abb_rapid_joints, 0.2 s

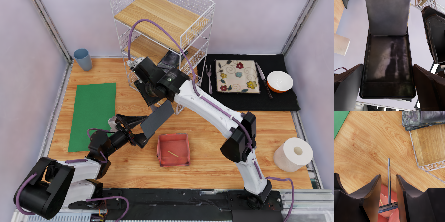R joints 53 122 129 -60 10 11, 333 90 230, 51 37 -78, 62 -79 3, 23. L joints -21 70 4 66 28 -116, 237 100 186, 67 -75 -2, 35 29 89, 75. Camera -162 5 971, 51 2 -86, 1 -100 -2
T_ROB_R: MoveAbsJ [52.6,121.6,129.2,-59.9,10.1,10.6], vmax, fine, tool0;
T_ROB_R: g_MoveTo 22.5;
T_ROB_L: MoveAbsJ [-20.8,70.3,3.7,65.5,27.6,-116.0], vmax, fine, tool0;
T_ROB_L: g_MoveTo 74.8;

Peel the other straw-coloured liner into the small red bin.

T_ROB_R: MoveAbsJ [52.6,122.3,129.7,-60.4,9.8,10.3], vmax, fine, tool0;
T_ROB_R: g_MoveTo 22.8;
T_ROB_L: MoveAbsJ [-20.7,70.9,3.7,65.9,27.8,-115.8], vmax, fine, tool0;
T_ROB_L: g_MoveTo 34.4;
